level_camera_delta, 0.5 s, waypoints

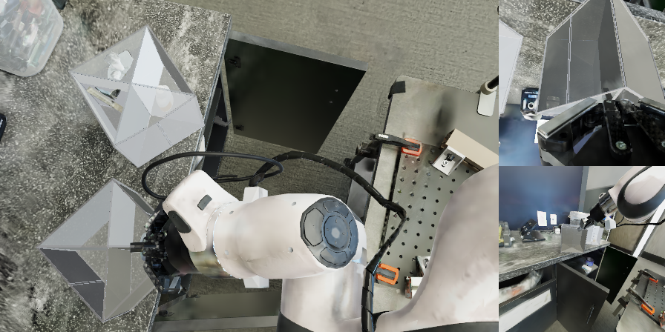R -160 682 23, -70 71 -1, 1 -1 -100, 4. Camera 1208, 0 98 21, 100 0 0

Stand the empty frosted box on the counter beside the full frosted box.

R493502503500500503496
